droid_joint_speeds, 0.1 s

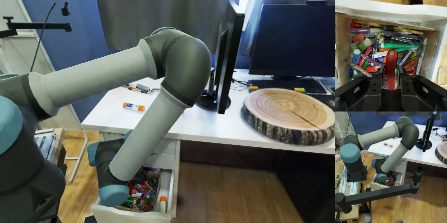R joints -173 -11 139 -211 -82 116, 226 199 -231, -13 13 -98, -93 32 17, 23. Camera 237 -313 490, 23 79 -57, 96 -27 1

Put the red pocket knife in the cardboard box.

[0.09, 0.48, -0.03, -0.41, 0.04, 0.28, 0.99]
